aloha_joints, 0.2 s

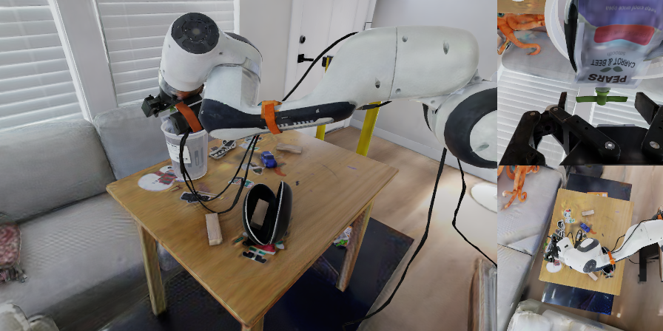R joints 7 49 13 -49 -56 129 51, 910 111 162, 69 -38 -61, 32 92 -21, 89. Camera 335 586 436, 48 -70 -53, -82 -57 1
[0.123, 0.855, 0.225, -0.860, -0.985, 2.247, 0.890, 1.00]

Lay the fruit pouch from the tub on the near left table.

[0.109, 0.840, 0.228, -0.894, -0.984, 2.285, 0.909, 1.00]
